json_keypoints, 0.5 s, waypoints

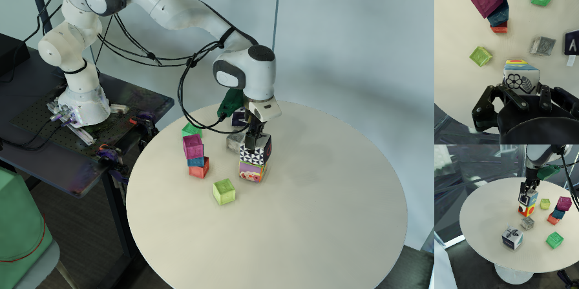R 685 37 138, 0 0 -100, -16 99 0, 73. Camera 1067 -875 1115, -35 61 -71, 87 49 -1
{"arm": {"points": [685.0, 36.7, 257.6, 692.5, -9.4, 137.7, 678.1, 82.5, 137.5]}}

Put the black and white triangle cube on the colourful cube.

{"arm": {"points": [684.0, 36.5, 252.3, 687.2, 7.4, 132.3, 678.1, 65.1, 132.3]}}
